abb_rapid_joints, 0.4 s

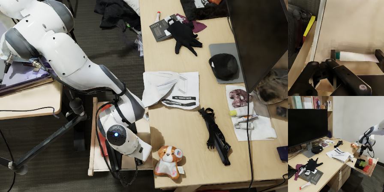R joints -54 68 3 -78 18 150 -78, 468 -543 -59, 20 5 -98, -20 98 1, 68. Camera 460 -835 1071, 5 46 -89, 99 -11 -1
MoveAbsJ [-53.8,67.8,3.5,-77.7,17.9,149.8,-78.3], vmax, fine, tool0;
g_MoveTo 68.4;

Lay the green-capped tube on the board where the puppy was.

MoveAbsJ [-53.3,68.0,3.2,-77.5,17.5,150.5,-77.9], vmax, fine, tool0;
g_MoveTo 80.8;
